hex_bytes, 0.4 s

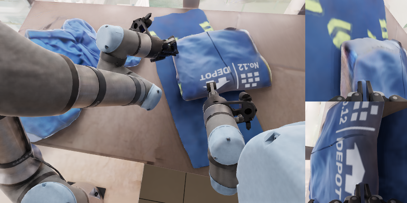R 146 670 345, 8 63 77, 18 75 -63, 9. L 28 666 519, 62 70 35, 71 -69 11, 9. Camera 757, -8 90 43, 100 8 0

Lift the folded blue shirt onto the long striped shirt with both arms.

6F583978B7EA7FD7FBFF07D072D7448317FB813FFE
